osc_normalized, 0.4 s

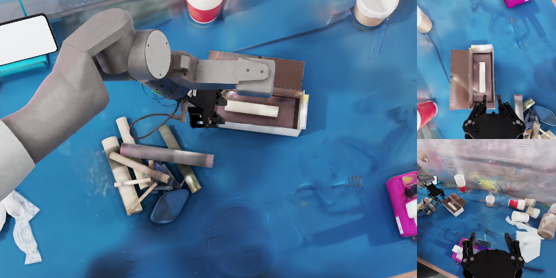R 265 -438 262, 76 32 -57, 38 -93 -1, 70. L 423 -29 70, -12 -42 -90, -95 30 -1, 23. Camera 164 36 973, 23 -4 -97, -18 -98 0

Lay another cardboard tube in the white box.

[0.000, 0.000, 0.000, 0.000, 0.000, 0.000, -1.00, -0.310, 0.258, -0.050, 0.138, -0.034, 0.000, 0.37]
